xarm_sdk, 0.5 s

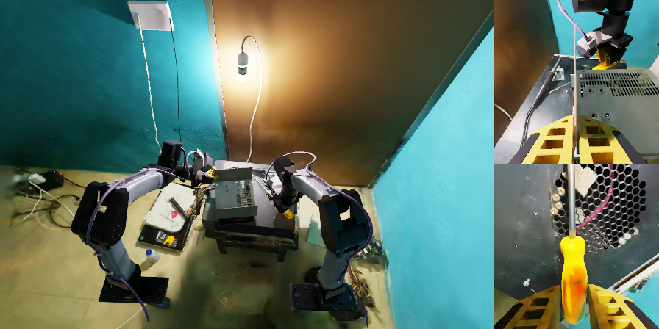R 307 -192 33, 2 1 -100, 65 -76 0, 21. L 366 64 141, 13 -93 -35, -99 -13 -1, 1. Camera -128 -43 961, 56 0 -83, 3 -100 2
right.set_servo_cartesian([306.6, -192.0, 32.8, 179.9, -1.2, 40.7])
right.set_gripper_position(196)
left.set_servo_cartesian([366.0, 63.9, 141.4, -178.3, -69.4, -83.9])
left.set_gripper_position(12)

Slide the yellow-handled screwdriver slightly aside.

right.set_servo_cartesian([320.8, -211.4, 22.0, 180.6, 0.5, 39.9])
right.set_gripper_position(170)
left.set_servo_cartesian([352.2, 79.0, 140.6, -182.3, -69.3, -80.7])
left.set_gripper_position(413)
